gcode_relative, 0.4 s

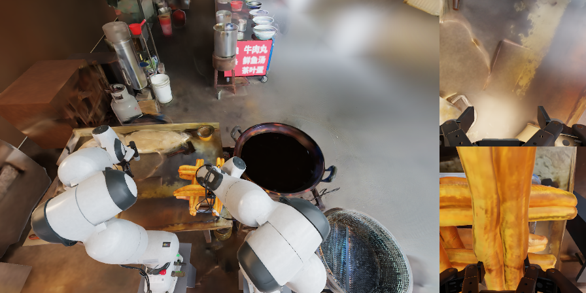R 325 48 181, 2 43 -90, -100 2 -2, 52. L 406 504 232, 0 1 -100, -85 -53 0, 90. Camera -120 -38 1156, 62 2 -78, 4 -100 0

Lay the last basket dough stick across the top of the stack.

T1 G91 G1 X-0.2 Y0.2 Z-12.1 A-0.3 B-0.1 C0.1 S52.9
